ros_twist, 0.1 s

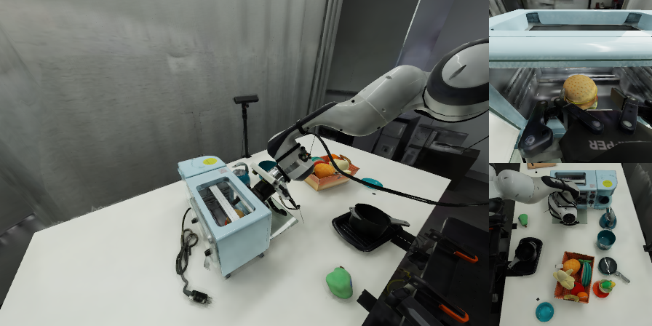R 670 324 99, 10 89 -44, 99 -11 1, 88. Camera 284 561 587, 70 -50 -51, -59 -81 -2

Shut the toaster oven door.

twist: {linear: {x: -0.017, y: -0.141, z: 0.035}, angular: {x: 0.00, y: 0.00, z: 0.00}}
gripper: {position: 0.088}
